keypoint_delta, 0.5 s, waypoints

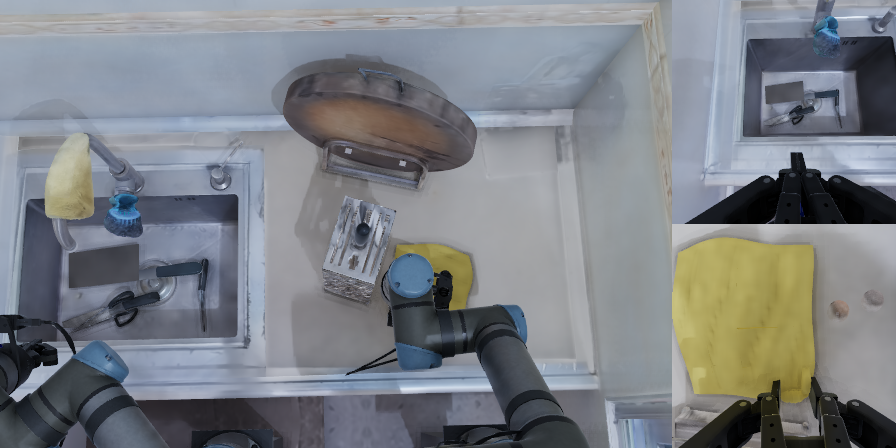R 121 1575 228, 1 100 0, -16 0 -99, 33. L -530 1367 115, -1 94 34, 100 0 2, 0. Camera 1594, 0 97 24, 100 0 0

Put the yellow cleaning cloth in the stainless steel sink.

R511423493496500468506500533 L500500500500500500500500500
